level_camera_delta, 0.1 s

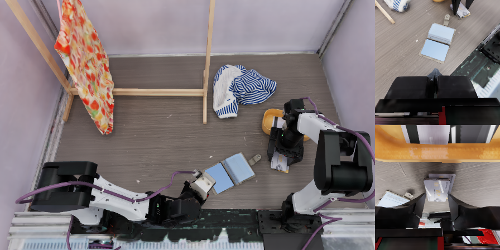R 309 941 391, 0 100 6, 97 1 -25, 63. L 30 902 261, 61 48 63, 72 0 -70, 0. Camera 960, -2 87 50, 100 3 0

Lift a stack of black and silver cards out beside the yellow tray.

R501497501501500500506 L500500500
